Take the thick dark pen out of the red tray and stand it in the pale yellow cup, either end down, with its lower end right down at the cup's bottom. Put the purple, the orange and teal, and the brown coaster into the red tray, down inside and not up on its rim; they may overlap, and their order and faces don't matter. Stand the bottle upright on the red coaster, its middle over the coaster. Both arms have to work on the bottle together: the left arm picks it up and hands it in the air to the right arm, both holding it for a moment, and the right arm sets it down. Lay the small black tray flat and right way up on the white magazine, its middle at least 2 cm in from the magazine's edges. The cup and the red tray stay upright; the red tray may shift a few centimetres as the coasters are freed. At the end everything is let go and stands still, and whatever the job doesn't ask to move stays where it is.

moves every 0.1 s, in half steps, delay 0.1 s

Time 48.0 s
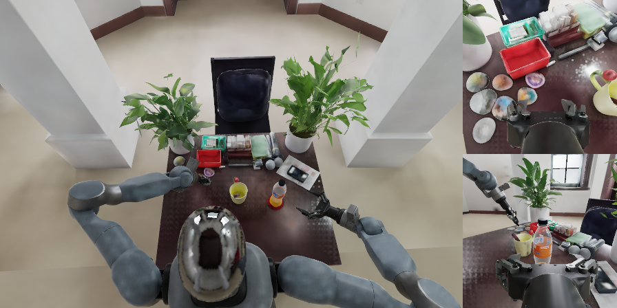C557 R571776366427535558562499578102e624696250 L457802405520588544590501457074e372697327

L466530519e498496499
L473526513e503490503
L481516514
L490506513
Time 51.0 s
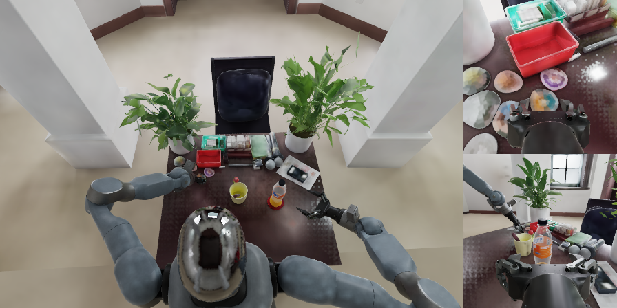C557 R571776366427535558562499578102e624696250 L450824418520586547591501458065e380705334

L498504495498500499485
L498504495498500499485
L498504495498500499485
L498494495
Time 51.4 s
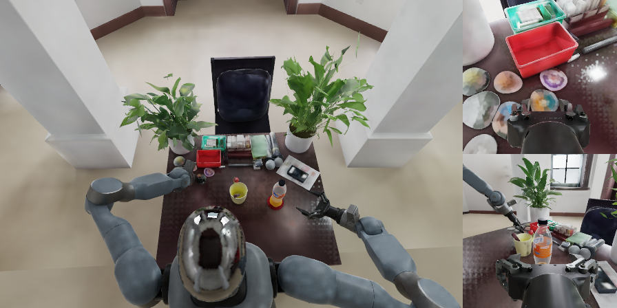C557 R571776366427535558562499578102e624696250 L450824418521586547591501458062e380704334

L498484495
L499472497
L498464504
L498454499
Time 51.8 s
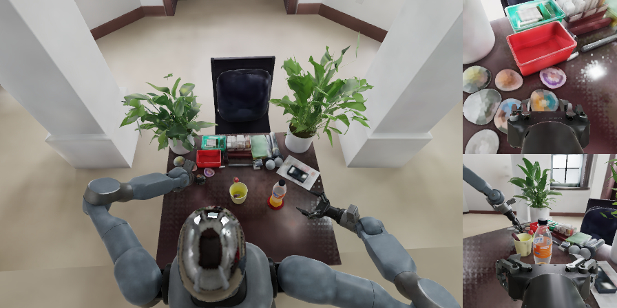C557 R571776366427535558562499578102e624696250 L449822416520587545591501458062e379703333

L499446493
L500448494e476482479
L502454494e481484484
L503472499
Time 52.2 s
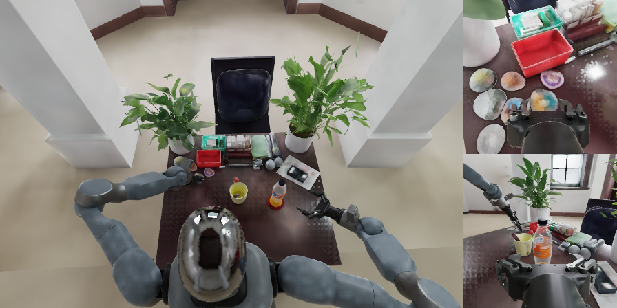C557 R571776366427535558562499578102e624696250 L448814414520587545591501458062e375699330

L505484504
L502492505
L500492506
L500494506
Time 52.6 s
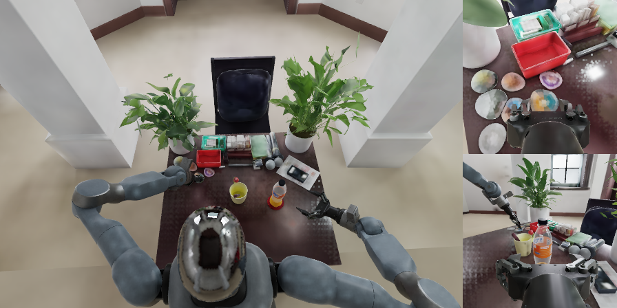C557 R571776366427535558562499578102e624696250 L448812413521587545591501458062e374698329

L500496504
L501496503
L501498503
hold
hold
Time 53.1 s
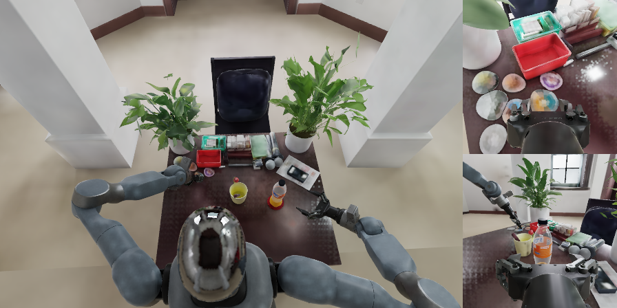C557 R571776366427535558562499578102e624696250 L448811414521586546591501458062e374698329

hold
L502482505502496501490
L504466510504494500490
L521450534508486497490
L526448554505478498490
L536464566503480499490
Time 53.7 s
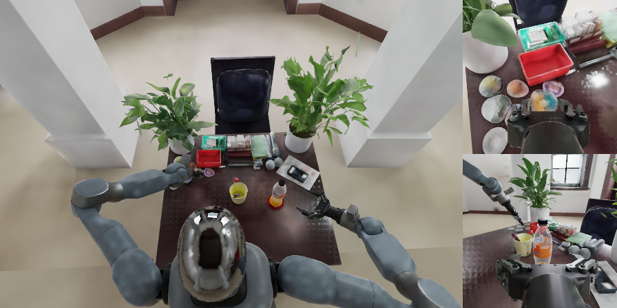C557 R571776366427535558562499578102e624696250 L450804419517585550594501466062e375697330

L530484570500480500490
L521502565497480501490
L523508566495480502490
L522512567493478501490
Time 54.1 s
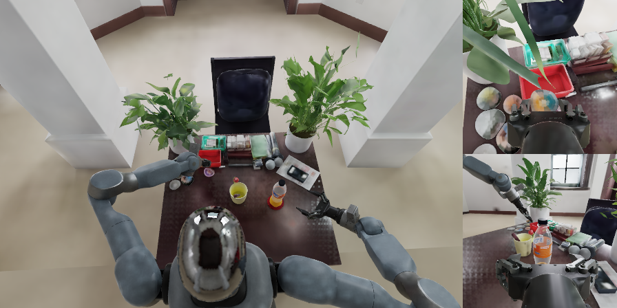C557 R571776366427535558562499578102e624696250 L456801432510585551598501480062e386698339

L521512565495480502490
L508536549490482503490
L502554531487486501490
L495558522487488501490
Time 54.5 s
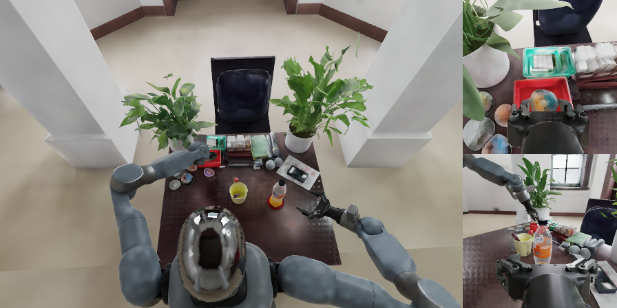C557 R571776366427535558562499578102e624696250 L461806443503588547600500492062e400703346

L495536517493490501490
L497528512493494501490
L498530506493496501490
L498530504494496500490
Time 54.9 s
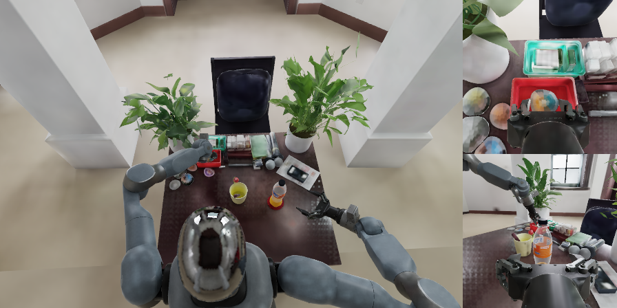C557 R571776366427535558562499578102e624696250 L460813446500591541600501498062e408708349

L499526502494496500490
L499520502496496500490
L502516501
L503516499
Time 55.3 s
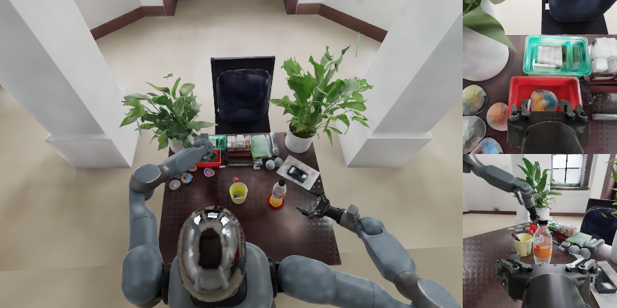C557 R571776366427535558562499578102e624696250 L460817447499592539600501500062e412710350

L503516499
L503518499
L501516498e514498503
L501512498499502502517e511494505
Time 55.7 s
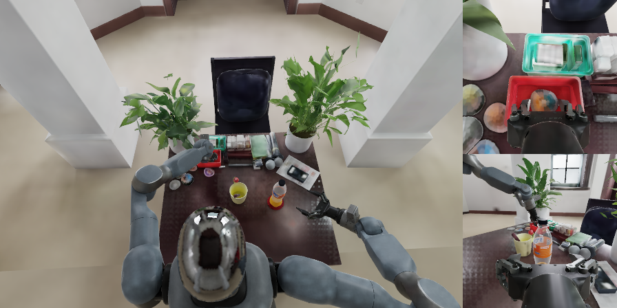C557 R571776366427535558562499578102e624696250 L460820447500592538600500501062e414712350

L499502502499502502517
L499498502500500500514
L501500498500500500505
hold
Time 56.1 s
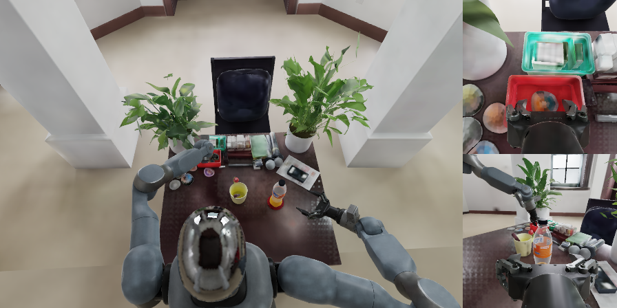C557 R571776366427535558562499578102e624696250 L460821447499592538600501500077e415711350

hold
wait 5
L499480497502500501500
L500460494504500500500
L505430483515500500500
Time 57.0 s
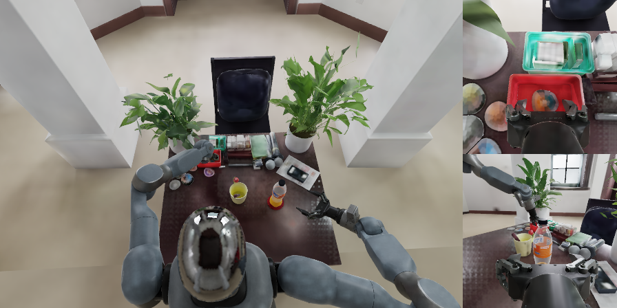C557 R571776366427535558562499578102e624696250 L459819446499592539600501500077e412709350

L510410470524500499500
L521436444518502499500
L527470424510502497500
L521488418507502499500e448512474
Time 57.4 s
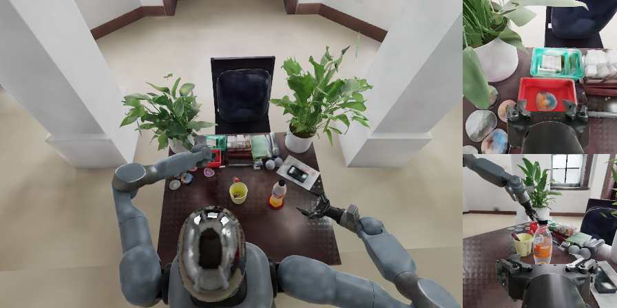C557 R571776366427535558562499578102e624696250 L459805440497586551600501503077e400702346

L512500429e458522476
L517518438
L513522451498500499500
L506518464
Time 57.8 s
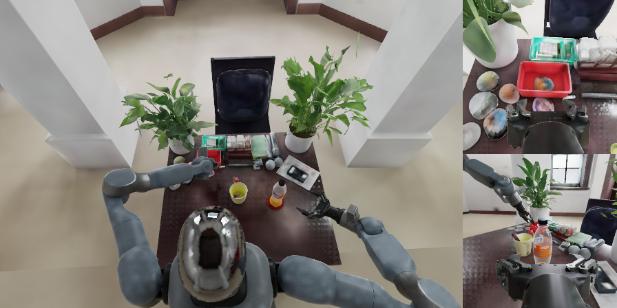C557 R571776366427535558562499578102e624696250 L460805427497585553600501503077e392704342

L506514470
L502516479
L503518488498500499500
L501518492
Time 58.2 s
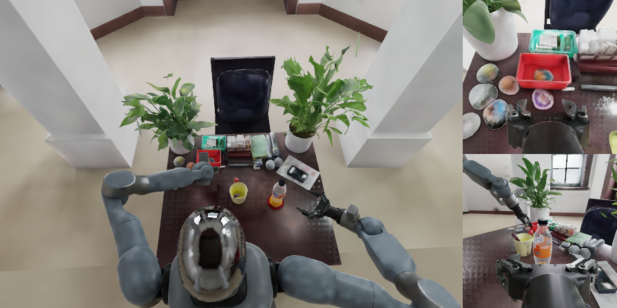C557 R571776366427535558562499578102e624696250 L461808423497585553600501504077e392705342

L500516494496500500500
L502514494
L504514495e501518498
L505514493e499518497
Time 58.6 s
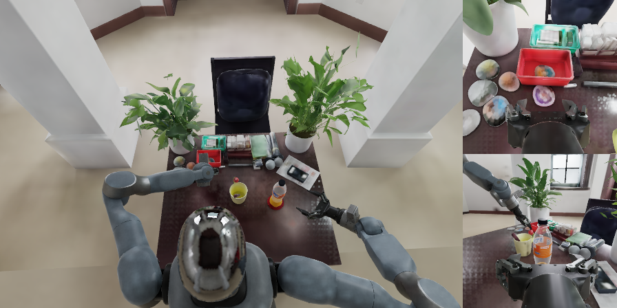C557 R571776366427535558562499578102e624696250 L461811421497586551600501504077e392707342

L502510494
hold
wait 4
L499518513
L497536523
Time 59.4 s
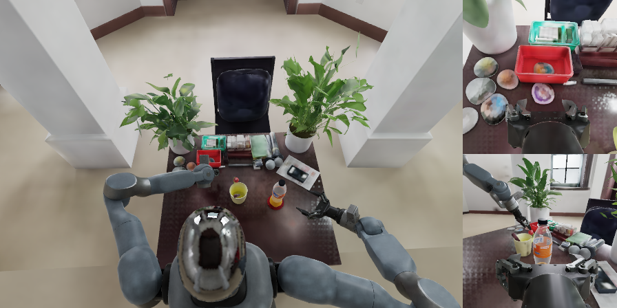C557 R571776366427535558562499578102e624696250 L461813421497586551600501504077e392709342

L498552527
L497556529
L495544524
L495530517e513526501
